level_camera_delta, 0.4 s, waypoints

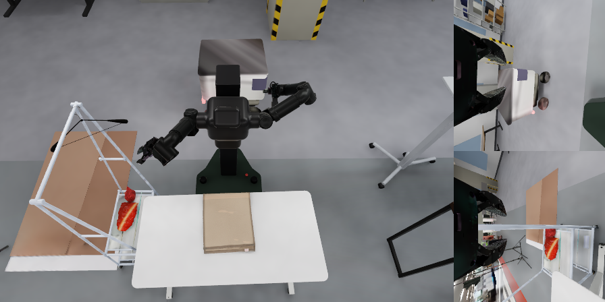R -643 1592 990, -75 66 -5, 8 2 -100, 66. L 329 1577 1615, -4 71 71, -100 1 -6, 66. Camera 1807, -1 84 55, 100 1 0

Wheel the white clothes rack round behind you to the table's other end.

R521512500499501493501 L500500500500500500501
